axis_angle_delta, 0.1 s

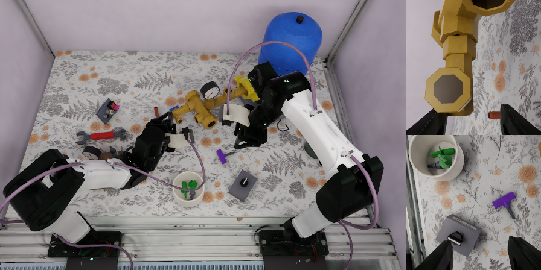R 245 -129 217, -5 41 -91, 99 -11 -10, 42. L 346 64 147, 90 -31 -29, -37 -22 -90, 43. Camera -161 4 956, 49 -4 -87, -1 -100 4

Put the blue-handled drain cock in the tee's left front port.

right position: 0.0 0.0 0.0; rotation: -0.45 0.07 0.89 0.1; gripper: 4.4
left position: 1.4 -1.0 0.9; rotation: -0.81 -0.54 -0.24 1.9; gripper: 4.4
